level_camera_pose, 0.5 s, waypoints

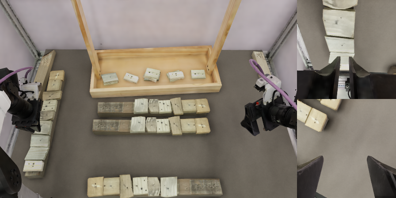R 340 677 328, -34 72 60, 87 0 50, 80. L -408 752 323, -1 99 16, 100 0 4, 17. Camera 875, -1 86 51, 100 1 0
R585669332466572560587500550080 L398688331499599516600500504017

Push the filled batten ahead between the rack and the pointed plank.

L396687318496594534600502504016
